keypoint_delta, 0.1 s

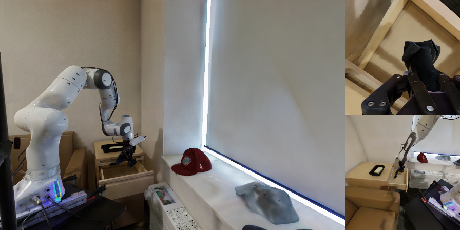R -319 503 1269, 4 99 13, -49 14 -86, 28. Camera 521, 0 12 99, 100 -2 0

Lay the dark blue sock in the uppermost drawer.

R483544510492498492524494539
